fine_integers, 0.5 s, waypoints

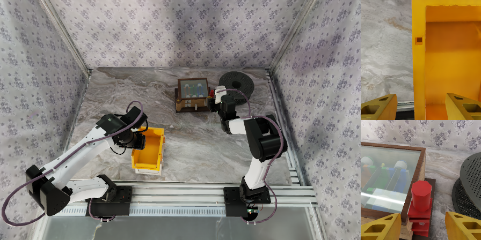R 472 -183 106, 90 23 -38, 25 -97 0, 40. L 182 185 169, 19 -1 -98, -9 -100 -1, 43. Camera -138 -15 952, 49 1 -87, 1 -100 0
47183,-18296,10622,-24816,-3129,-16685,4010,18222,18484,16919,-31225,1441,-3014,4253

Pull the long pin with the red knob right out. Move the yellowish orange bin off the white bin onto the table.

49165,-17747,11353,-24430,-3049,-17127,3964,19016,18386,14466,-31272,1592,-3282,4215
